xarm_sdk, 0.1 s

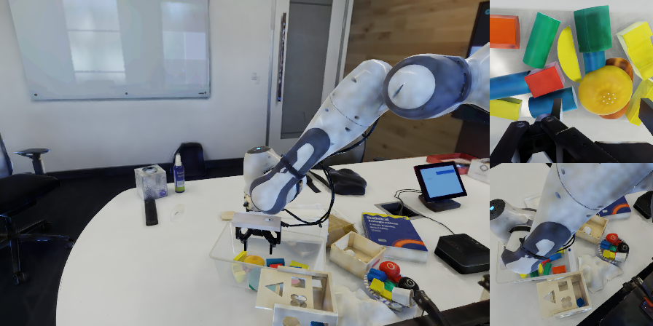R 592 323 78, 0 -5 -100, 49 87 -4, 78. Camera -141 615 676, 89 -29 -36, -30 -95 3
arm.set_servo_cartesian([591.5, 323.4, 77.9, -177.5, 1.4, 150.4])
arm.set_gripper_position(751)

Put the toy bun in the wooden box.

arm.set_servo_cartesian([596.5, 335.1, 75.8, -179.9, 0.3, 150.8])
arm.set_gripper_position(755)
